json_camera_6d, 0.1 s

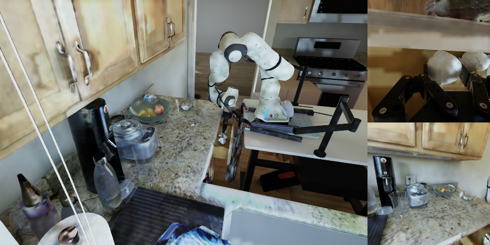R 311 62 1607, -13 89 45, -18 42 -89, 56. Camera 751, 0 -86 -52
{"arm": {"position": [0.311, 0.062, 1.607], "rotation": [0.975, 0.192, -0.107, -0.181, 0.422, -0.889], "gripper": 0.056}}

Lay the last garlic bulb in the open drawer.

{"arm": {"position": [0.320, 0.065, 1.614], "rotation": [0.977, 0.179, -0.113, -0.182, 0.441, -0.879], "gripper": 0.016}}
